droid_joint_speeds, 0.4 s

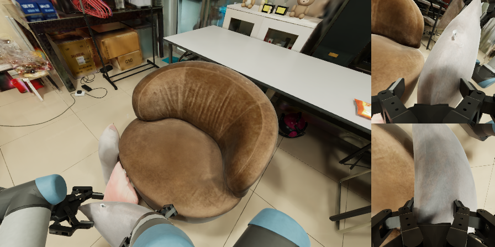R joints -140 -108 93 -96 -91 180, 251 125 718, 29 21 -93, -64 77 -2, 53. L joints -154 -98 106 -46 -150 125, 299 308 622, 2 -95 -31, -93 -13 33, 85. Camera 182 62 1195, 67 -6 -74, 0 -100 8

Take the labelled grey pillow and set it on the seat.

[0.00, 0.00, 0.00, 0.00, 0.00, 0.00, 0.75, -0.02, -0.02, 0.03, -0.04, -0.02, -0.03, 0.00]
